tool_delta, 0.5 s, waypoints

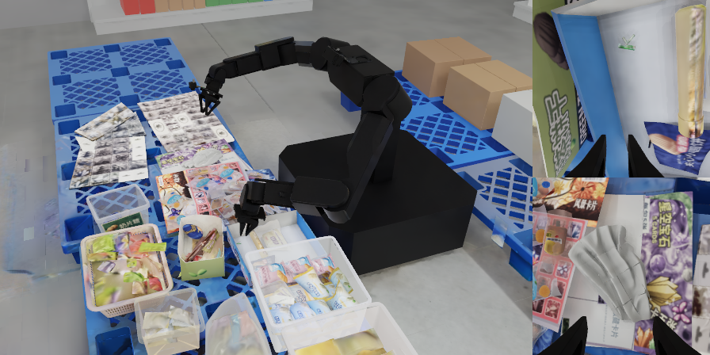R -257 1038 2011, -33 86 -39, -49 20 85, 47. L -76 1173 1387, -24 97 -7, 96 25 15, 16. Camera 1270, 0 56 83, 100 0 0

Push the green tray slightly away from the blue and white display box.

R500500500500500500501 L480455526515506506484
